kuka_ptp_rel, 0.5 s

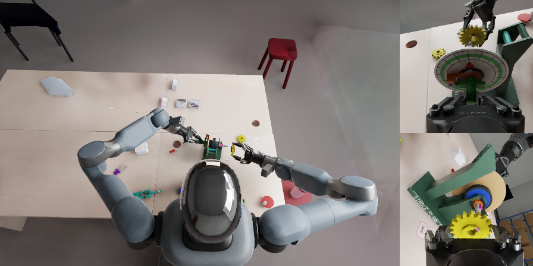R joints 14 20 -90 97 -9 26 23, 474 -158 107, 52 80 -30, 49 1 87, 77. L joints -16 -48 61 -80 -38 7 55, 513 17 117, -3 -70 -71, -98 17 -12, 18. Camera -116 27 1247, 52 0 -85, 2 -100 1

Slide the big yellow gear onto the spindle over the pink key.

R: PTP_REL {A1 -0.86, A2 1.15, A3 0.38, A4 1.22, A5 7.16, A6 -1.77, A7 -0.37}
R: GRIP(35.1)
L: GRIP(0.0)
